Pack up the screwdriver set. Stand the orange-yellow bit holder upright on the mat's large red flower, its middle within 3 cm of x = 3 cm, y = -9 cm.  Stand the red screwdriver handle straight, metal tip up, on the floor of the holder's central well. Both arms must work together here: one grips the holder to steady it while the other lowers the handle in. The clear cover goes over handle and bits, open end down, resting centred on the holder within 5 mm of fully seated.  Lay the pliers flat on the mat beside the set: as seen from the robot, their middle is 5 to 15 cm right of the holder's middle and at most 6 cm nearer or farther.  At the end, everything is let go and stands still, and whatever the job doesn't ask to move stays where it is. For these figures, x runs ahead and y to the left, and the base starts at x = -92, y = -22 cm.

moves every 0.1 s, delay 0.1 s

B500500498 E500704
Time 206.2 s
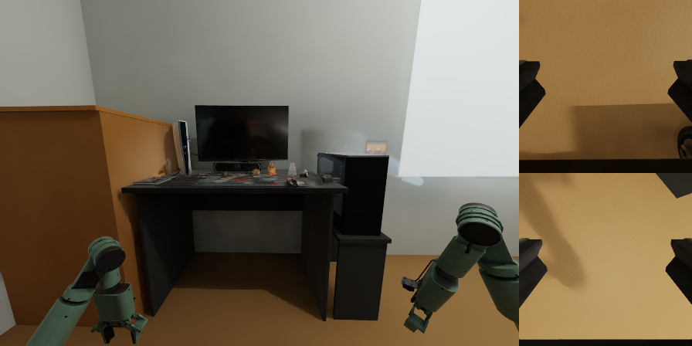C508 R609624354498596529576483562076e649607318 L388652360502600503600498496077e370628316 E500517

R502500501 E500704
R502500501 E500661
E500591
E500526
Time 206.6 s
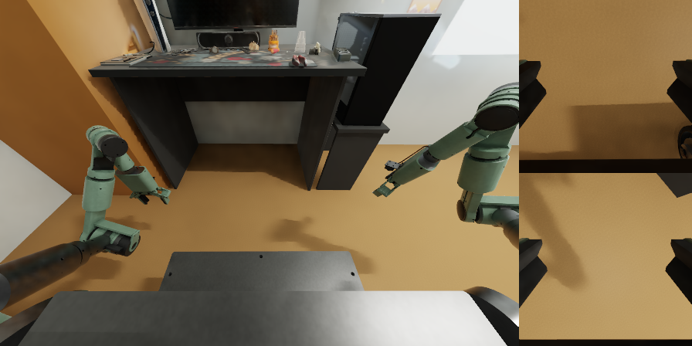C549 R610616349498596529576483562076e649600313 L388644356502600503600498496077e370621312 E500545

hold
hold
R500493500e500493501 L500494500e500493500
R500486500e500486501 L500487500e500486500
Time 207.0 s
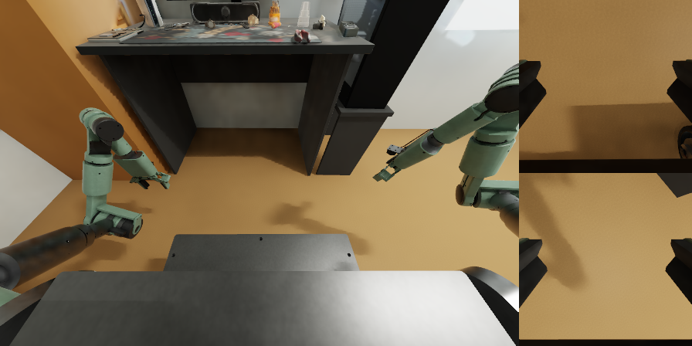C549 R610615349498596529576483562076e650598313 L388643356502600503600498496077e370619312 E500549

R500483501e499483497 L500483501e501482497
R500482500e499481497 L500481500e501479497
R500482500e500482499 L500482500e500481498
R500482501e499482496 L500483500e501480496
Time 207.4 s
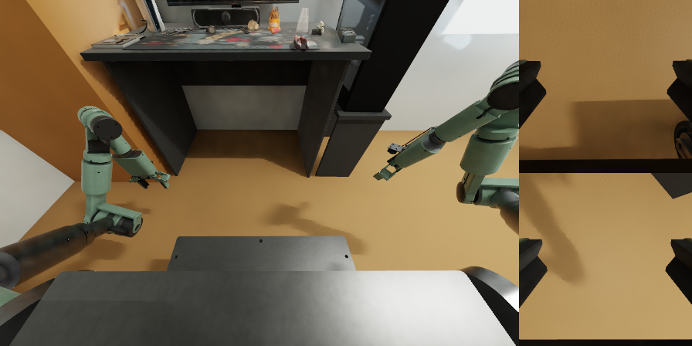C549 R610615349499596529576482562076e650598314 L388643356502600503600498496077e370620313 E500549

R500481500e499481496 L500481500e501479496
R500482500e499482498 L500482500e500480498
R500483500e499483495 L500482501e501480496
R501482500e499482495 L500481500e502479496
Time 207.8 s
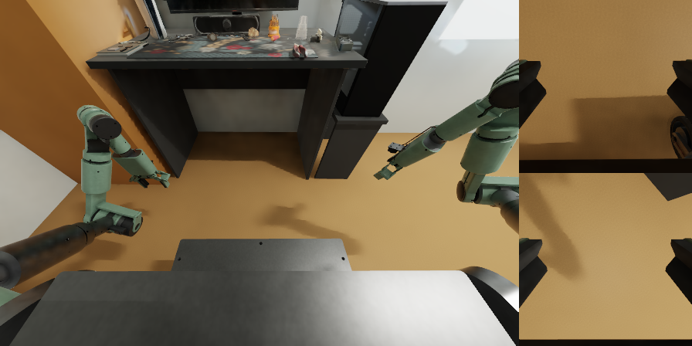C549 R610615349499596529577483562076e650599314 L388643357502600503600498496077e370621313 E500549

R500482500e499482497 L500482500e501480497
R500482500e500481499 L500482500e500481499
R500482500e499482496 L501483500e501480497
R500481500e499481496 L500482500e501479496
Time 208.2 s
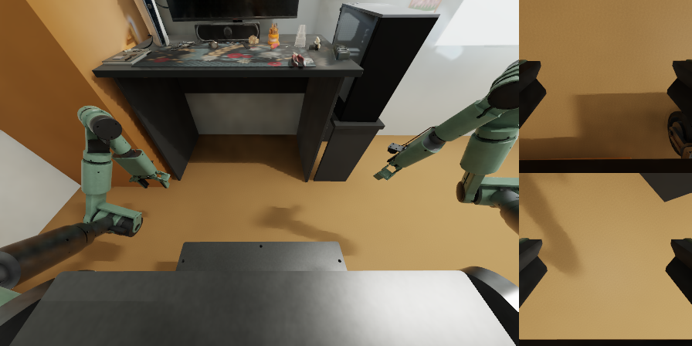C549 R610615349499596528577483562076e650599314 L388643357502600503600498496077e370621313 E500549

R500482500e500482498 L500482500e501480498
R500483500e499483495 L500483500e501480496
R500482500e499482495 L500481500e501479495
R500482500e499482497 L500481500e501480498
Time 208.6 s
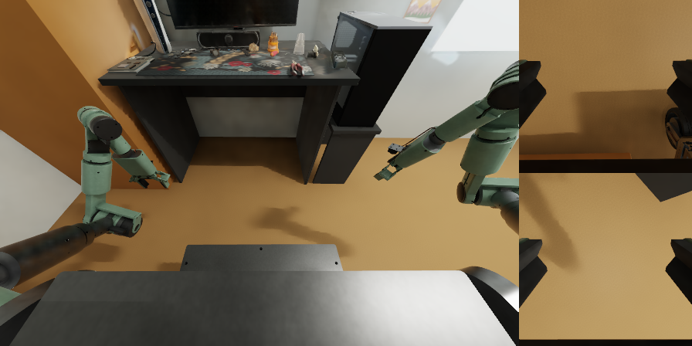C549 R610614349498596529577483562076e650598314 L388642356502600503600498496077e369619312 E500549

R500482501e499482495 L500482500e502480495
R500481500e499481495 L500482500e501478494
R501482500e499482496 L500482500e500480496
R500482500e500482498 L500482500e500481499
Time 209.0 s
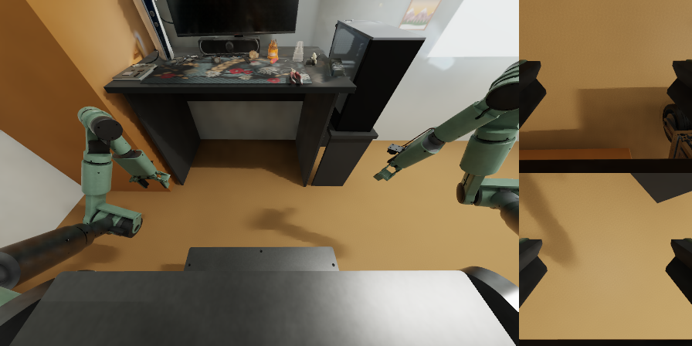C549 R610615349498596529576483562076e650598314 L388643356502600503600498496077e369620312 E500549

R500482500e499482496 L500483500e501480496
R500481500e499482496 L500481500e501479496
R500482500e499482498 L500481500e501480498
R500483500e499483495 L501483500e502481495
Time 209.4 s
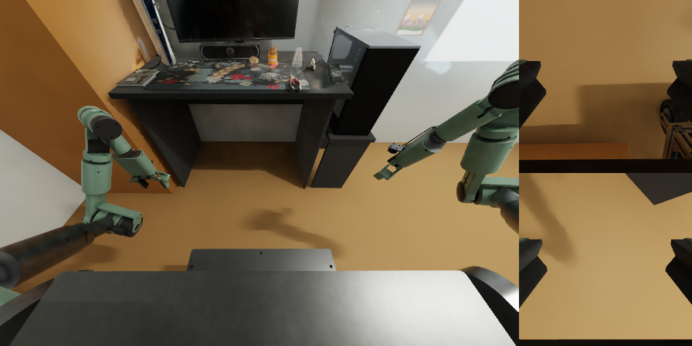C549 R609614350498596529576483562076e650598314 L388642356502600503600498496077e369620313 E500549

R501482500e499482495 L500482500e501479495
R501482500e500482497 L500482500e500480497
R500482500e500482499 L500482500e500481499
R500482500e499482497 L500483500e501481497
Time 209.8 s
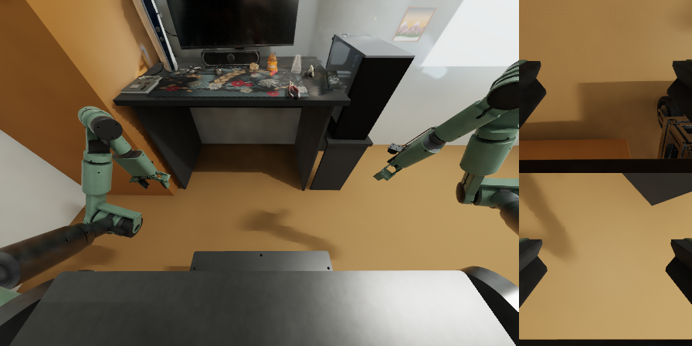C549 R610614350498596529577483562076e650598314 L388643356502600503600498496077e370620313 E500549

R500481500e499481496 L500481500e501479496
R500482500e500482498 L499481500e500480498
R500483501e499483496 L501483500e502481496
R500482500e499482495 L500482500e501479495
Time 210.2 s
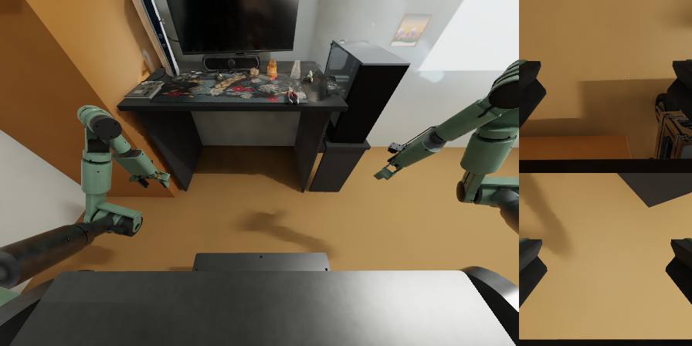C549 R610615349499596529576482562076e650599314 L388643357502600503600498496077e369620313 E500549

R500482500e499482497 L500482500e500480497
R499483500e499483495 L500483500e501480495
R500482500e499481495 L500481500e502479495
R500481500e499481497 L500482500e501480497
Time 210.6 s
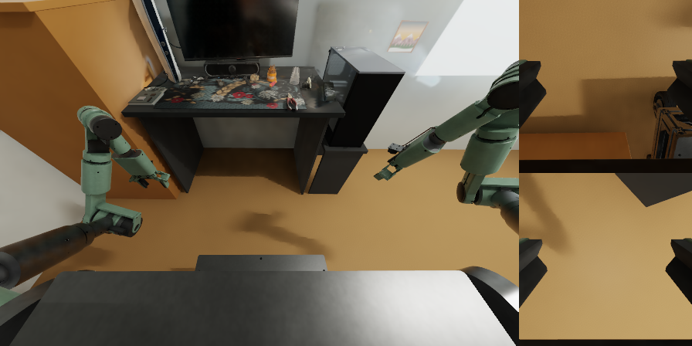C549 R609614349498596529577483562076e650598314 L388642356502600503600498496077e369619313 E500549

R500482500e499482495 L500483501e501479495
R500482500e499482494 L500481500e501478494
R500482500e499482496 L500481500e501479496
R500482500e499482498 L500482500e501481498
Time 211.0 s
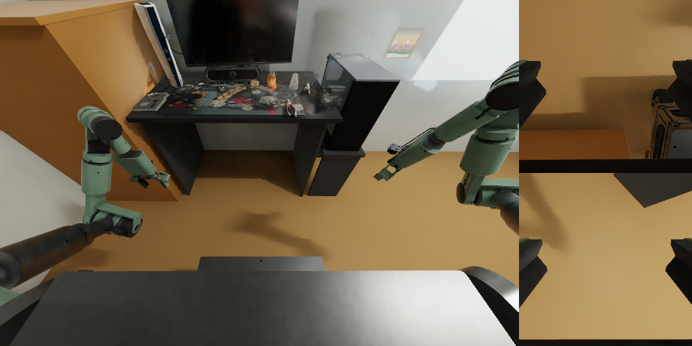C549 R609615349498596529577483562076e650598314 L388643356502600503600498496077e369620312 E500549

R501483500e499483495 L500483500e501481496
R500481500e499481495 L500482500e501479495
R500482500e499481498 L500482500e500480497
R500483501e499483495 L500482500e501480495
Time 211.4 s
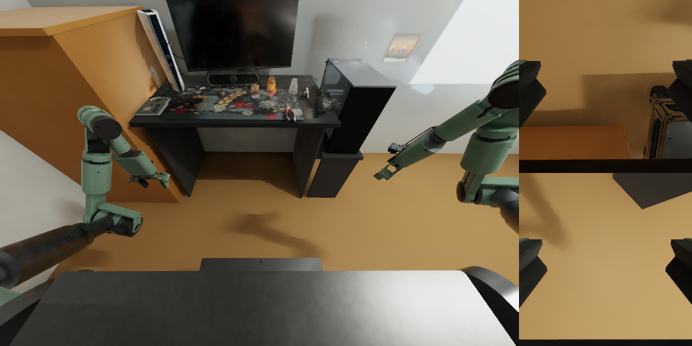C549 R609614349498596529576483562076e650598314 L389642356502600503600498496077e370620313 E500549

R500482500e499481495 L499481500e501479495
R500482500e499481497 L500482500e501480497
R500482500e498483495 L501483500e502480494
R500481500e498481494 L500482500e501478494
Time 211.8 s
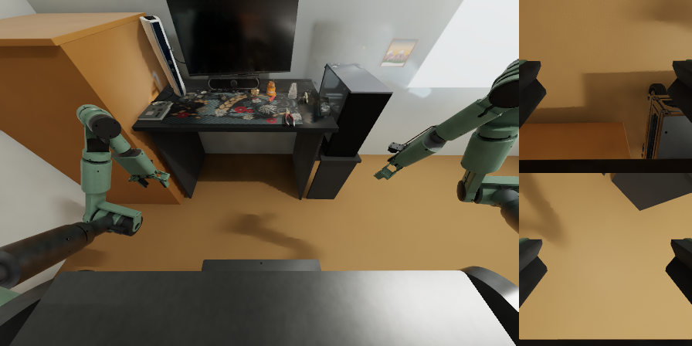C549 R610614350499596529577482562076e650598315 L388642357502600503600498496077e369620313 E500549

R500482500e499482496 L500482500e501479496
R500482500e500482498 L500481500e501481499
R500483500e499483495 L500483500e501480496
R500482500e499481495 L500482500e501479495
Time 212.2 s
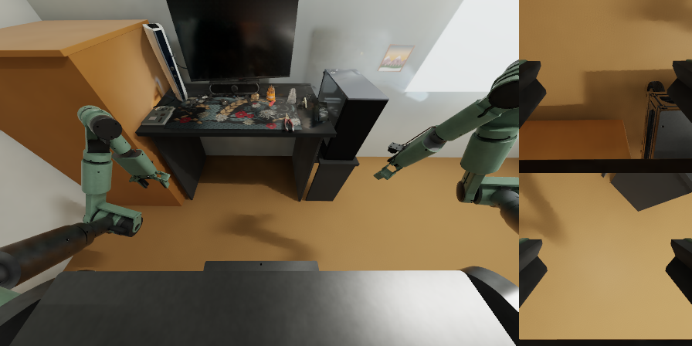C549 R610615349499596528577483562076e650599314 L388643357502600503600498496077e370621313 E500549

R500482500e500482497 L500482500e500480498
R500482500e500482500 L500482500e500481500
R500482501e499483497 L500482500e501481497
R500488500e499488497 L500487500e501486497
